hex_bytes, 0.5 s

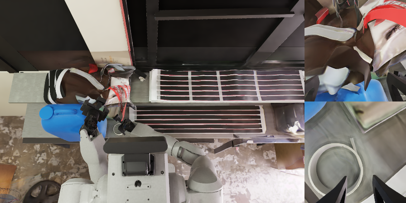R -208 1539 352, -34 90 28, 65 1 76, 35. L -300 1119 375, -3 62 78, 85 43 -31, 89. Camera 1580, 0 94 33, 100 0 0

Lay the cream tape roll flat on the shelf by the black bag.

8087F788E80B7FA7FE993800800800800800800032
